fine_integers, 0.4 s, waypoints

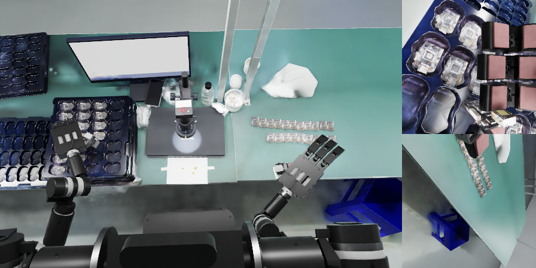R 350 -484 274, 93 0 -36, -1 -100 -1, 117, tips -37 84 167, 68 210 227, 65 238 202, 64 257 170. L 509 450 202, 65 -46 -60, -33 -89 32, 0, tips -14 -101 156, -23 -89 112, -29 -106 88, -28 -125 64. Camera 60 -48 1466, 34 -2 -94, -4 -100 1
35009,-48446,27404,-25851,169,-17823,11700,-3742,8443,16680,6824,21036,22684,6498,23826,20228,6386,25731,16989,50860,45025,20198,24678,-2483,10760,0,-1406,-10062,15613,-2266,-8892,11227,-2888,-10629,8803,-2777,-12522,6401

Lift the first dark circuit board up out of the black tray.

35009,-48447,27404,-25851,169,-17823,11700,-3733,8450,16676,6792,21030,22680,6481,23823,20227,6362,25725,16987,50908,45057,21166,24667,-2479,10791,0,-1460,-10063,15582,-2266,-8892,11227,-2888,-10629,8803,-2777,-12522,6401
